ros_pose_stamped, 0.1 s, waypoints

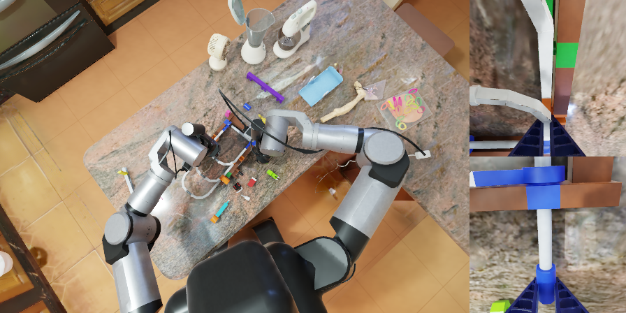R 315 -278 27, -2 0 -100, 42 -91 -1, 16. L 454 -101 48, 13 -26 -96, 90 44 0, 8. Camera 223 -84 960, 15 -7 -99, -43 -90 0
right_pose: {position: {x: 0.3153, y: -0.2777, z: 0.0270}, orientation: {x: -0.976, y: -0.216, z: 0.011, w: 0.002}}
right_gripper: {position: 0.0157}
left_pose: {position: {x: 0.4543, y: -0.1012, z: 0.0485}, orientation: {x: 0.526, y: 0.838, z: -0.077, w: 0.124}}
left_gripper: {position: 0.0078}

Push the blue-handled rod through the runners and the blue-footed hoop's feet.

right_pose: {position: {x: 0.3170, y: -0.2765, z: 0.0269}, orientation: {x: -0.976, y: -0.217, z: 0.010, w: 0.004}}
right_gripper: {position: 0.0000}
left_pose: {position: {x: 0.4540, y: -0.1010, z: 0.0480}, orientation: {x: 0.525, y: 0.838, z: -0.078, w: 0.124}}
left_gripper: {position: 0.0000}
